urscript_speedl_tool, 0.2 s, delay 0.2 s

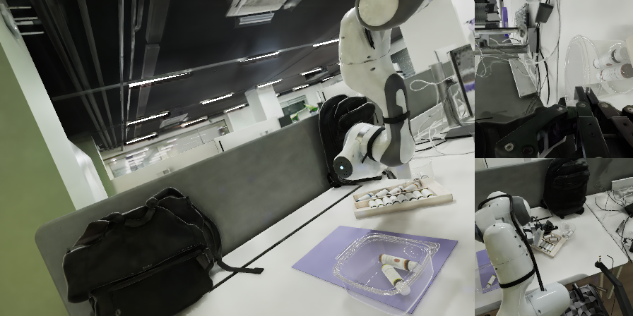R 552 287 884, 82 29 50, -27 96 -13, 5. Camera 411, -2 6 100, 93 37 0

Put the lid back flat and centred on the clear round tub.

speedl(in_tool([-0.006, -0.004, 0.021, 0.00, 0.03, 0.01]), a=5)
rq_move(254)
